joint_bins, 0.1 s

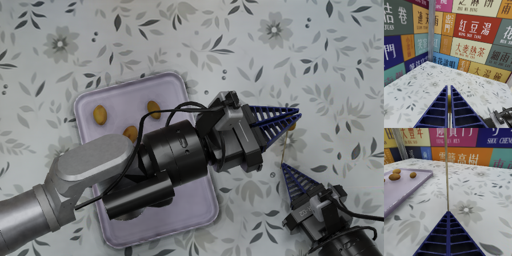R joints 13 -27 24 -88 13 -22 -63, 348 -150 36, 85 49 -19, 50 -87 0, 2. L joints -45 40 -61 -99 -8 -6 25, 389 -135 249, 33 -94 -5, -93 -33 16, 7. Camera 134 28 1151, 26 -1 -97, -3 -100 0

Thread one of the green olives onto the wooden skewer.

128 128 128 128 128 128 128 0 130 127 129 128 127 128 130 15
